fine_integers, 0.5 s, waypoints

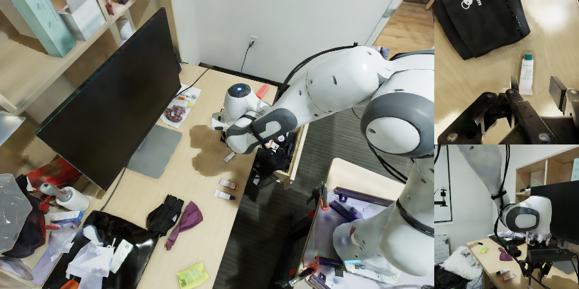R 534 -141 66, -1 1 -100, -94 33 1, 41. Camera 365 322 921, 24 -45 -86, -88 -47 0
53361,-14076,6572,18173,-25544,-194,4113

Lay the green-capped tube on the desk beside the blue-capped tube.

53603,-14070,1424,18089,-25667,49,4118
